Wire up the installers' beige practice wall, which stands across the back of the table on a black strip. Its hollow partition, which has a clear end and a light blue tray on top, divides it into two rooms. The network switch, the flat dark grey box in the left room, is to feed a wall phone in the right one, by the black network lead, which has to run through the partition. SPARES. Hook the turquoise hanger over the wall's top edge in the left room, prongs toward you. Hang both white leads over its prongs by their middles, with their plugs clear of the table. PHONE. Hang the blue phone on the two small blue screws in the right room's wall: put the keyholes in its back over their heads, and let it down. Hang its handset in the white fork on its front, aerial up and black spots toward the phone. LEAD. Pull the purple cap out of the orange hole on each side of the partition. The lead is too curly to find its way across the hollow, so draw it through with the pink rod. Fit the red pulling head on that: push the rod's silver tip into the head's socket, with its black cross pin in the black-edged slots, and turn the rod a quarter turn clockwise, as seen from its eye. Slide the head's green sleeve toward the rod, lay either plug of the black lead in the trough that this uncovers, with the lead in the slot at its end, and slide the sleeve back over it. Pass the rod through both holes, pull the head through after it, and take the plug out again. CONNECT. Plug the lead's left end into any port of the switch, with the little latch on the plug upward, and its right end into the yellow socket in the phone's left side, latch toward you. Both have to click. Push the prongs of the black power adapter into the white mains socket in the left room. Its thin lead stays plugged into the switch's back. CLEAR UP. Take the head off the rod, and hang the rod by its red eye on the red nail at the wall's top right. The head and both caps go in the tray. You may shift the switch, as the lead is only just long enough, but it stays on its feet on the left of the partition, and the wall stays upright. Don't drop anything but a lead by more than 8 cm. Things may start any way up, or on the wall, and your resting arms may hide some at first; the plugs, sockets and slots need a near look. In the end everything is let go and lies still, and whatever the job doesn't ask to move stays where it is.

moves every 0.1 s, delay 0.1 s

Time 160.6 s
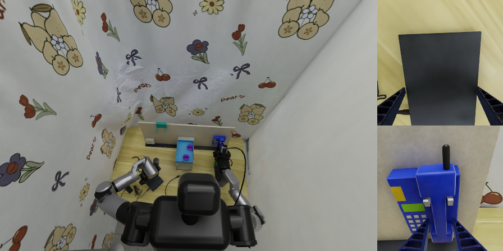C558 R567819406505524597600504494034e590786279 L439847352486599509572504569104e401761304

L498501497
L498501498
L498501498
L499501498
L499501498
L499501499
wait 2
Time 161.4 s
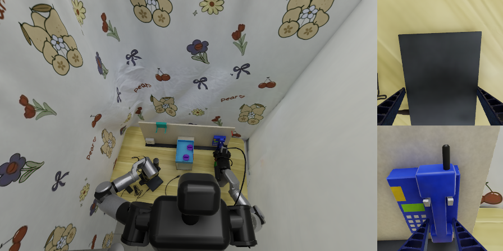C558 R567819406505524597600504494034e590786279 L438847351486599509572504569104e400761304

L500503499501501500500
L500505499502501499500
L501504499
L500503500501500499500
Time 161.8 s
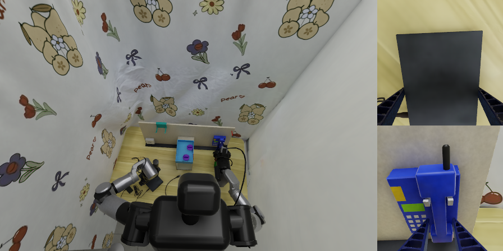C558 R567819406505524597600504494034e590786279 L438849351487599510573503569104e400761303

L500504500501500498500
L500504500
hold
hold
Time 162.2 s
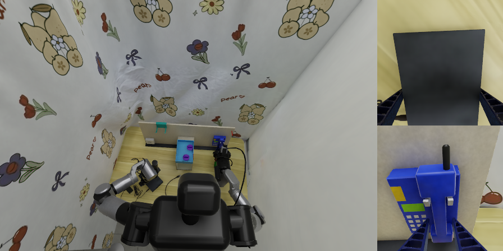C558 R567819406505524597600504494034e590786279 L438850350488599511573501569104e399761302

hold
hold
L500500501501500500486
L500499501501500500486
L500499500500500500489
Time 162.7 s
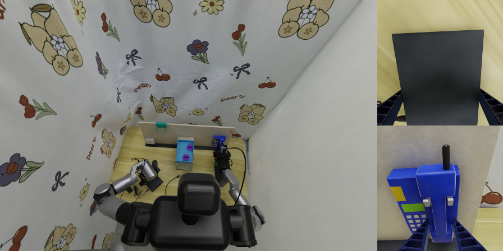C558 R567819406505524597600504494034e590786279 L438850351488599512573500569102e399761302

L500500500500500500489
L500499501500500500489
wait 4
L500497502501502500490
L500494504501504500490
L502495510500511500490
L503497517500517499490
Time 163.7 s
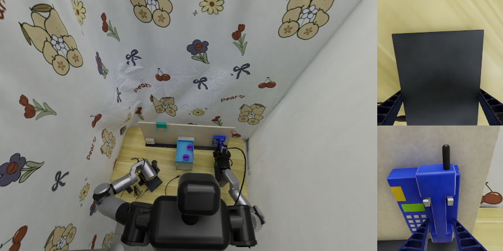C558 R567819406505524597600504494034e590786279 L438849351488599512576501565102e399760302

L501499520501518499490
L500499519501518500490
L501499518501519500490
L501499519501519500490
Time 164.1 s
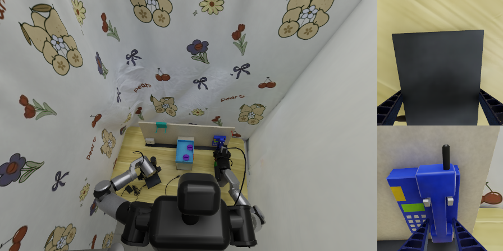C558 R567819406505524597600504494034e590786279 L438849357493599514591501541102e400758306

L500499519501518500490
L501499519501518500490
L502499519501519499490
L503499519501519499490
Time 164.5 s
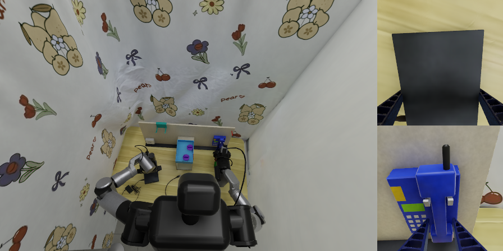C558 R567819406505524597600504494034e590786279 L438849364497599516599501514102e401756309

L502499519501519500490
L503499518500519500490
L503499519500518499490e508503508
L503499520501518499490e509504507
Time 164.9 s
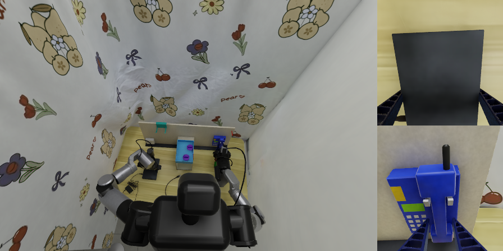C558 R567819406505524597600504494034e590786279 L438849371501599516599501485102e403755312

L502499519501518499490
L502499519501518499490
L502499519501518500490
L503500519501519500490
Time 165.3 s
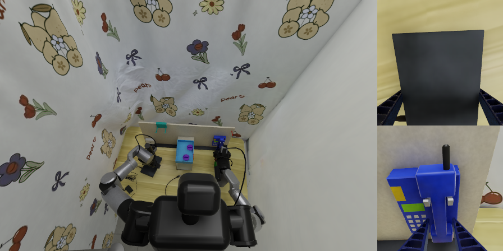C558 R567819406505524597600504494034e590786279 L438849377506599515591500458102e406756316

L503499519501519499490
L502499519501518499490
L501499519501518500490
L503499519500518500490
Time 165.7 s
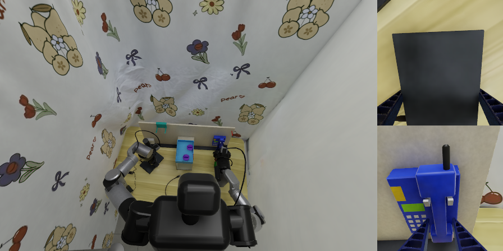C558 R567819406505524597600504494034e590786279 L438849384511599513575500434102e411756321

L502499519500517500490
L502499517501515500490
L501499512501511500490
L502499509500509499490
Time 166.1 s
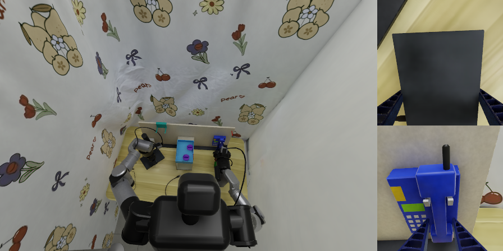C558 R567819406505524597600504494034e590786279 L439849390513599510557501418102e419755326

L502499509500508499490
L502499509501506500490
L502499508501506500490
L502500506501505500490
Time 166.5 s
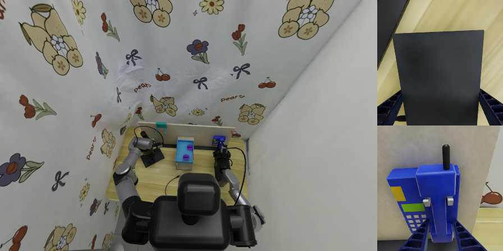C558 R567819406505524597600504494034e590786279 L439849393514599508547500412102e423755328

L502501505
L503503504
L504503503500501499490
L504502502500501499514
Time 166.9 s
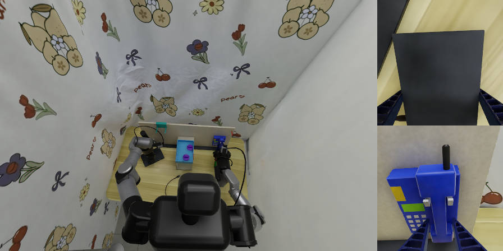C558 R567819406505524597600504494034e590786279 L438850394514599507544500410102e426755330

L503501502
L503501501
L502500501
L503500501
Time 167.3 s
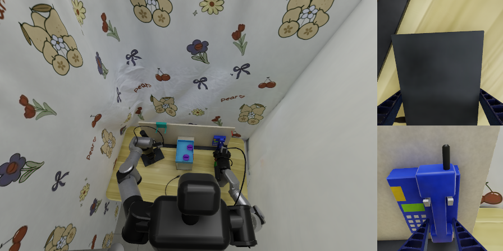C558 R567819406505524597600504494034e590786279 L439850394515599507544500410103e427755330

L502500501
hold
hold
hold
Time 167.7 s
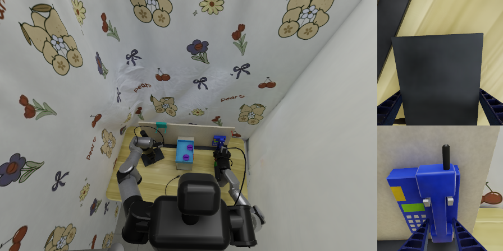C558 R567819406505524597600504494034e591786278 L439850394515599507544500410103e427755330

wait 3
R500497486 L500494500
R499493471 L500488500
R498494474 L498490499
R496502481494501500500 L497482496501499500500
R496509483488502501500 L495471493502497499500
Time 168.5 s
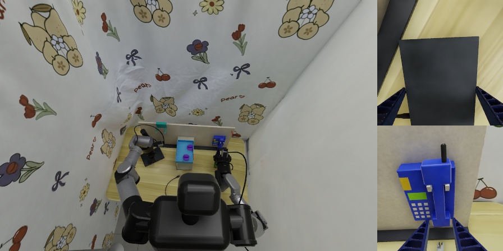C558 R567818397506527596600503493034e593785272 L440846395515598508544501410103e423753329

R494504489492501501500 L496478495
R494505492491501501500 L495495486505494497500
R494514488486502501500 L489503477508488494500
R493513487484501501510 L482505470509487494500
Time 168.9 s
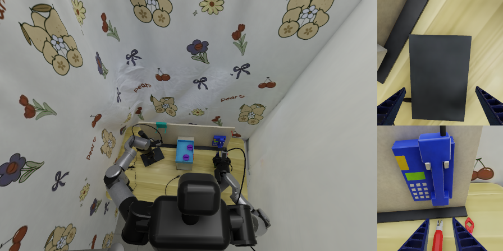C558 R566823391508543590599504489034e596783274 L437839392518597516552505415103e410751322

R493514487484502502510 L488504471509487493500
R494513488484502502506 L488504470509486493460
R492514487484502502500 L487504471508485494460
R493513487484502501500e490502517 L488503471507486495464
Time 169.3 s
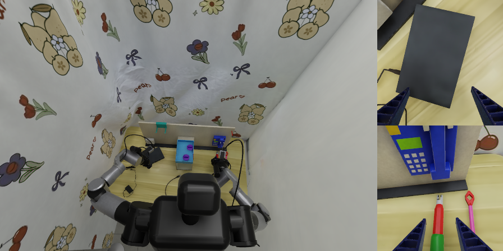C558 R564830385509564576599503486043e596782282 L431840382522591534570510430080e394749304

R494515487483502501500 L489503473506485496484
R495516487483503502500 L490503474505484496494
R495515488484503502500 L491502475504484497500
R494515487484503502500 L490502476503483498500
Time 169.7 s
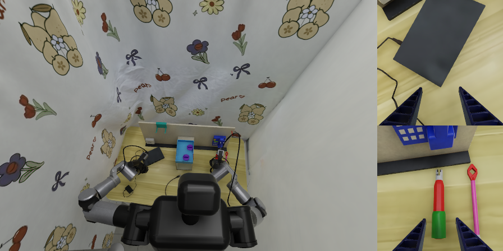C558 R561837379510581558598501482043e592782289 L426841373517586548586511449055e387747291

R495516487483503501500 L491502478502482498500
R497509493490501500500 L492502478501482498500
L493501479501482499500e503517473
L492501480500482499500e505517475
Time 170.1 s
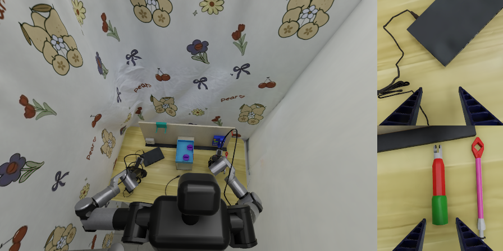C558 R560842375510590542598499479043e589781295 L422841365505584554596511474055e386750280

L492501480499481497500
L491500480498482497500
L491501479498482498500
L490500480497482498500
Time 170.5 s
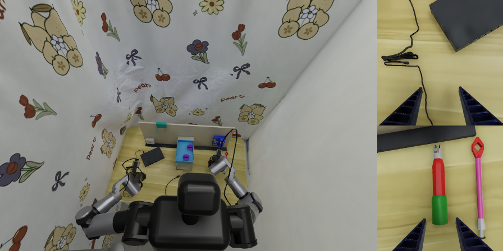C558 R560842375510590542598499479043e589781295 L418841357493585553600507501055e388755272

L491501480496482496500
L490500481495483496500
L489501479494483496500
L488500480494483495500
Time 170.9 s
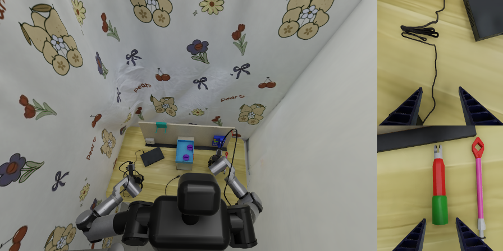C558 R560842375510590542598499479043e589781295 L414841349485588544596503526055e389757269

L489501479493483495500
L488500479493483495500e502502493
L487500480494483495500e502502492
L487501481494483496500
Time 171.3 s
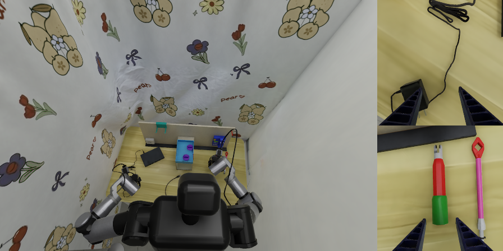C558 R559842375510590542598499479043e589781295 L409841341483593532587500549055e389757267

L489501484495486497500
L492501487496489497500
L495501491497494498500
L496500493497495499500
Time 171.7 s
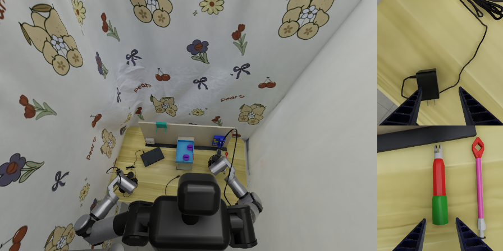C558 R559842375510590542598499479043e589781295 L406841336482596523577499564055e389757265

L496500492497494498500
L496500493498495498500
L495501493498495499500
L496501493498495499500
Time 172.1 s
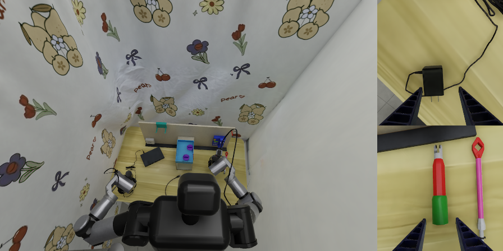C558 R559842375510590542598499479043e589781296 L404841334483597518572499569055e389757265

L496500494498495499500
Re504497502 L496501493498495499500
Re504497502 L497501495499497499500
L499501496
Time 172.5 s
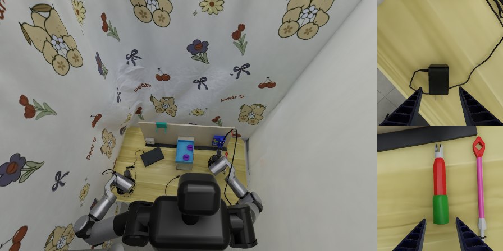C558 R559842374509590542598499479043e589781296 L403841332484597516568500573055e389756265

L500501498
L500501498
hold
hold
R501507504 L498508500497502498500
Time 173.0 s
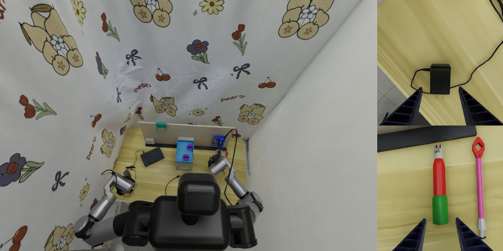C558 R559842375510590542598499479043e589781296 L403841332484597515567500574055e389756264

R501513507 L497514502495503496500
R502514506500501500500 L495514505496503496500
R501508503 L497507503498501498500
R500506502 L499506501
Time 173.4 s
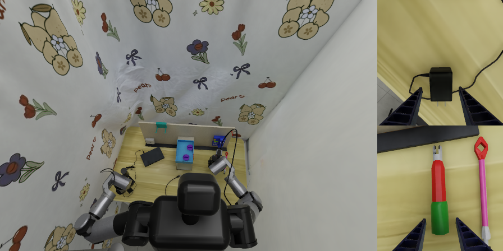C558 R560846377510590542598499479043e589781297 L402846332489599511570500571055e389757267

R500507503 L500507501499500499500
R500507503 L499508502
R500506503 L499506502
R499505503 L500506501
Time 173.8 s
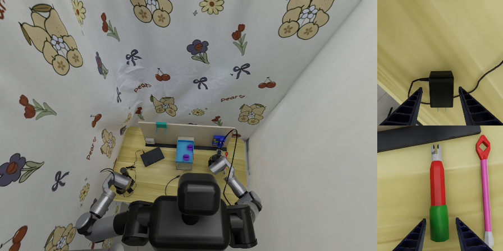C558 R560848378510590542598500478043e588781297 L401848333490599509570500571055e390759268

R500505503 L499505501
R500505502 L499505502
R500504502 L499504502
R499502501 L500502501
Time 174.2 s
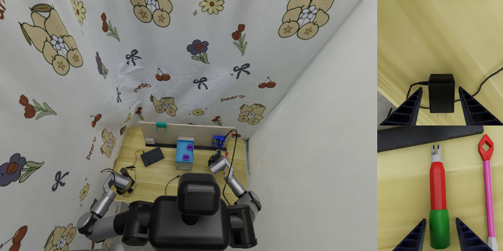C558 R561851379510590542598500478043e587781297 L401850333490599509570500571055e390760268

hold
R499500500500499500460 L500500501500501500460
R499500500500499500460 L500500501500501500460
R500500500500500501471 L500500501500500500460
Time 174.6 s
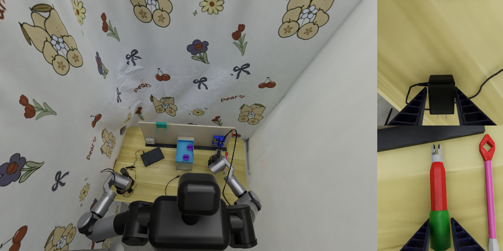C558 R561851379510590542598499479028e587781297 L401851333490599509571500571038e391760269

R500500500500500501476 L500500500500500500467
R500500500500500500476 L500500500500500500467
R500500500500500500476 L500500500500500500467
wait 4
L502494501500497500490
L504488502500494500490
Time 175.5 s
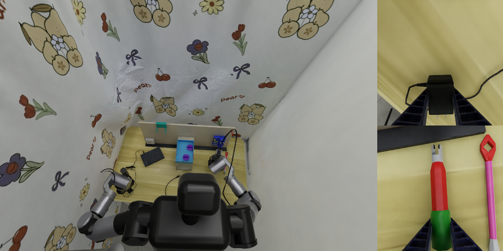C558 R560851379509590542598500479026e587781297 L401851333490599509570501571034e391760269

L507491507500488500490
L509496510500483500490
L512499510501481500490
L512500509500481500490
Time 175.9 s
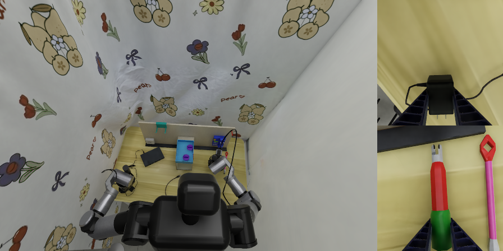C558 R560851379509590542598500479026e587781297 L404848335488599507554501584034e392763272

L513500509500482499490
L512500510500481500490
L511500509500481500490
L512500510500481500490
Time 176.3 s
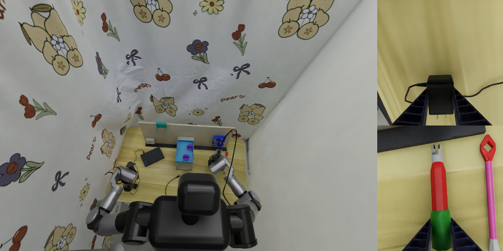C558 R560851379509590542598500479026e587781297 L409848339487599503528501596034e397769276

L511499509500481500490
L512499509501482500490
L511500509501481500490e506504514
L511500509500481500490e504501516
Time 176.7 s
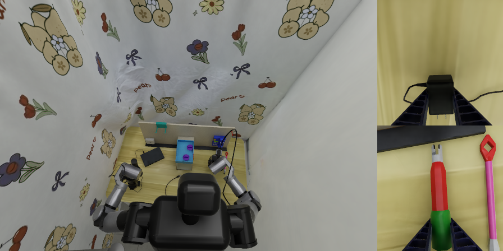C558 R560851379509590542598500479026e587781297 L414848342487599500500500600034e402773281

L510499509499482500490
L512500509500481500490
L512500509500481500490
L512499509500481500490e505500515
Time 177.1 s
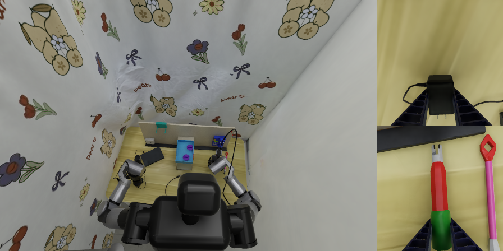C558 R560851379509590542598500479026e587781297 L419848345487599496472501596034e405775286

L511499510500481500490e502497515
L509500509500482500490
L511500508500481500490
L511500508500482500490
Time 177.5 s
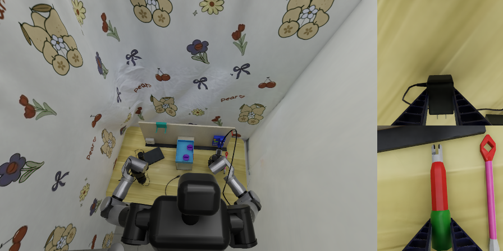C558 R560851379509590542598500479026e587781297 L423848349489599492446501584034e407776292

L507499506500489500490e498494510
L505501505500492500490e494491509
L502502505500492501490
L505503504500492500490
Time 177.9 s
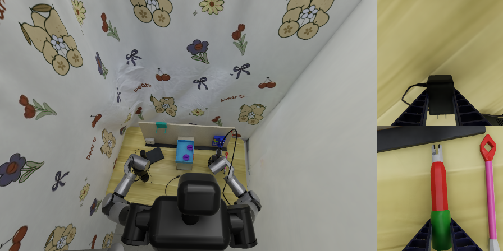C558 R560851379509590542598500479026e587781297 L426848351490599490432500573034e408775295

L503504502500496500490
L500504501e493492504
L500505501e491490504
L497504500
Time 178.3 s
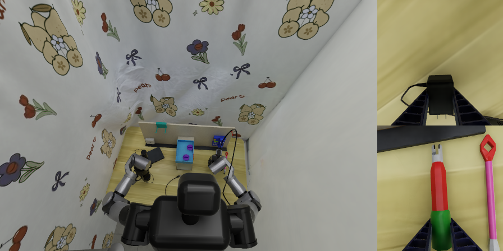C558 R560851379509590542598500479026e587781297 L428850352491599490428501569034e408775296

L500502500502500499514
L499500500503500497500
L500501500508500492500e483494479
L499501500513500488489e479493466
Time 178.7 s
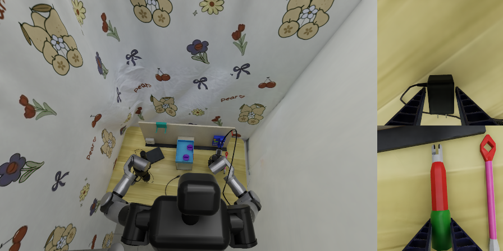C558 R560851379509590542598500479026e587781297 L428851352495600494428501570046e406773294

L497501498514500488487
L499500498513499487492
L499500498513499487500
L497500499514499487500
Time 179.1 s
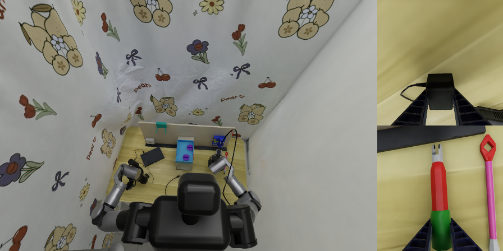C558 R560851379509590542598500479026e587781297 L429851353515598514429501570034e400771279

L498501498514499487500
L498501498513499487500
L497502497507499493500
L496502498
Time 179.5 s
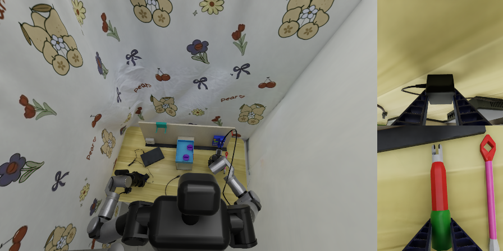C558 R560851379509590542598500479026e587781297 L429851353532589532429501570034e399771266

L499500500500500500466
L499500500500500500466
L499500500500500500467
L500500500500500500467
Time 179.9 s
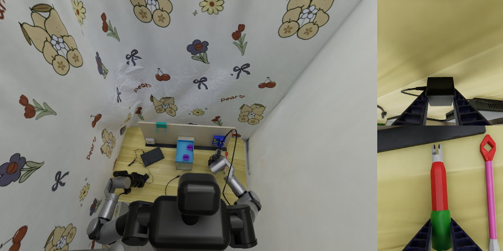C558 R560851379509590542598500479026e587781297 L428851353532589533428501570034e399771265

L500500500500500500467
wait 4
R500488492 L500484506500498500490
R500475485 L500469513
R509474482501503500490 L500471523501494501490
R518479481502507501490 L502482528501490501490
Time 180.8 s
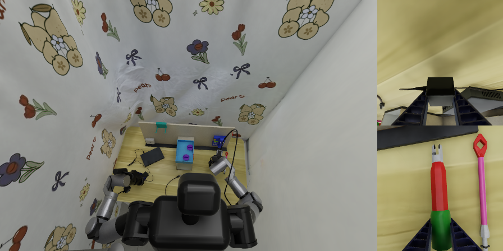C558 R561845375510590542598500478026e590781295 L428844356531589533425501567034e398770267

R518487484501506500490 L504491521501492500490
R520490485501507500490 L504495521501492500490
R526490482502511500490 L503498524500489500490
R532490479502513499490 L504497528500488499490
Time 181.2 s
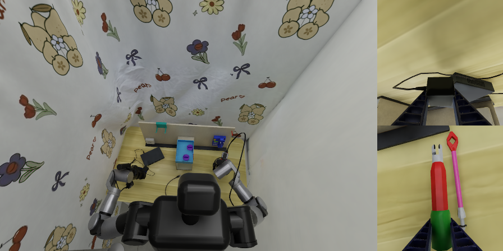C558 R569839368513590542595501468026e595781289 L428840366525589538417500555034e399772272

R518494488501507499490 L503498516500493500490
R517494489501507499490 L503498521501491500490
R523492485501511498490 L503498530500486500490
R520494487501509498490 L505497525500490500490
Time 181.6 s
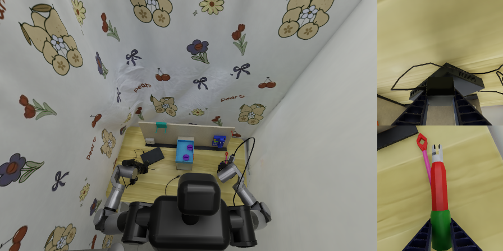C558 R578836361520589541589501455026e598780282 L429840375519589541409500541034e403775278

R507497496501503500490 L504497525500490500490
R502499500 L502499531500485500490
L504497526501489499490e519509520
Re506495504 L504498521500491500490e518507518
